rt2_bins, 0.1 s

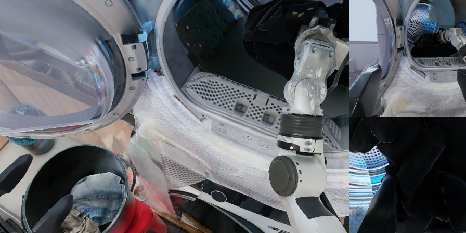R 479 -293 42, 81 -52 -26, -23 12 -97, 37. L 222 216 74, 69 -71 15, -72 -70 1, 77. Camera 82 71 404, 53 -9 -84, -17 -98 0

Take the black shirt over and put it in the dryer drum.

0 128 128 128 128 128 128 255 128 128 128 128 128 128 0
